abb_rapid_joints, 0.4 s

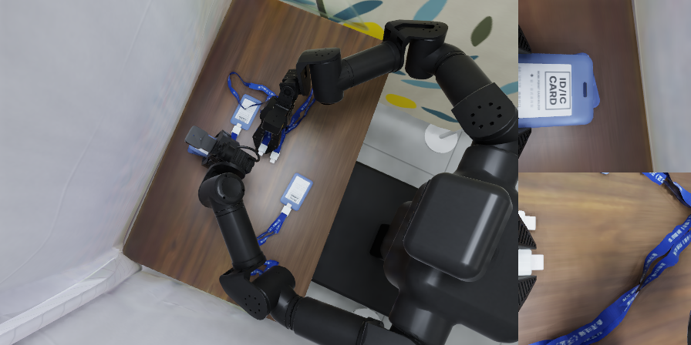R joints -38 -48 49 -109 -13 42 62, 437 -79 55, 0 58 -82, 100 0 0, 24. L joints -60 13 -58 -68 111 48 72, 579 -3 51, 38 -2 -93, -7 -100 -1, 66. Camera 364 99 1110, 5 -9 -99, -90 -43 0
T_ROB_R: MoveAbsJ [-37.8,-47.6,48.8,-109.5,-12.6,41.5,61.9], vmax, fine, tool0;
T_ROB_R: g_MoveTo 24.4;
T_ROB_L: MoveAbsJ [-60.4,12.6,-57.8,-67.7,110.8,47.8,72.0], vmax, fine, tool0;
T_ROB_L: g_MoveTo 66.2;

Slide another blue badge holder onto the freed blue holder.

T_ROB_R: g_MoveTo 0.0;
T_ROB_L: MoveAbsJ [-61.6,10.8,-61.3,-64.9,113.6,38.3,74.5], vmax, fine, tool0;
T_ROB_L: g_MoveTo 25.3;
